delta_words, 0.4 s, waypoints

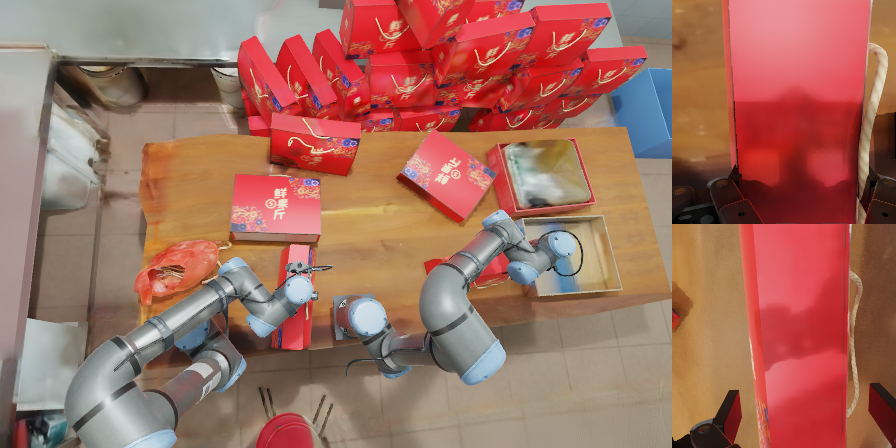R 781 1222 202, 0 100 0, 19 0 -98, 88. L 32 1279 71, 0 100 0, 100 0 -6, 70. Camera 1515, 13 96 25, 99 -13 0

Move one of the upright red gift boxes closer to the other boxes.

R right 0 L right 1 up 151 away 33 tipaway 0 close 40
